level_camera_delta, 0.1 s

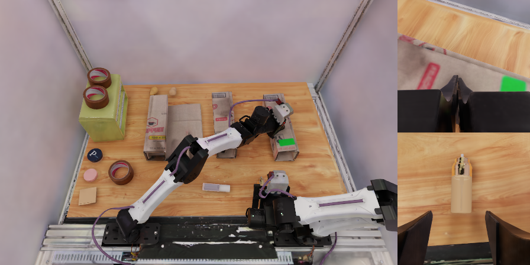R 230 879 298, 5 59 81, 100 0 -6, 67. L 338 838 581, 89 27 37, 38 0 -93, 0. Camera 951, -2 83 55, 100 2 0

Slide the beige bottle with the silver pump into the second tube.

R499503500500500500501 L497516497497500504500
